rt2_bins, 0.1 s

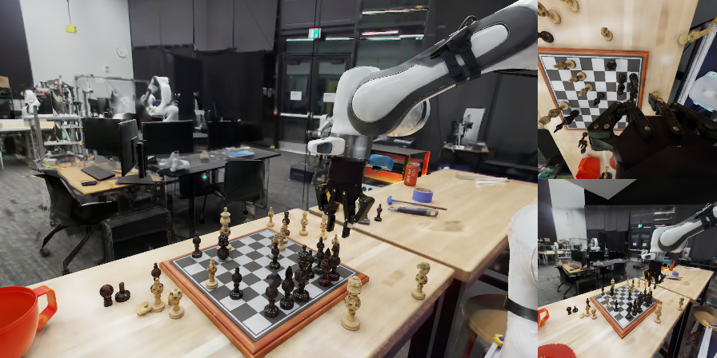R 371 -59 152, -1 6 -100, -100 -3 1, 34. Camera 28 472 418, 72 -65 -25, -66 -75 5

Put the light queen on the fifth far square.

0 119 134 126 137 130 134 97
